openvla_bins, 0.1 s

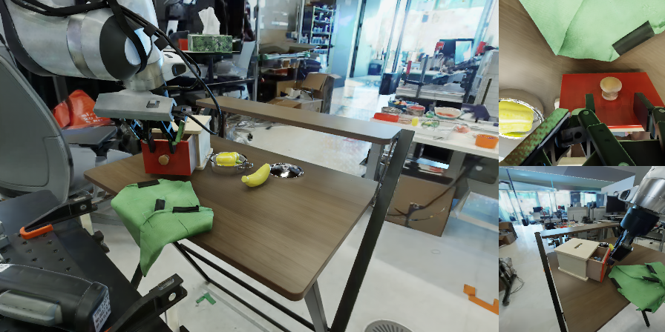R -202 -43 666, -1 72 69, -100 -5 4, 44. Camera 323, 3 -91 -40

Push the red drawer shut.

128 126 131 128 128 128 127
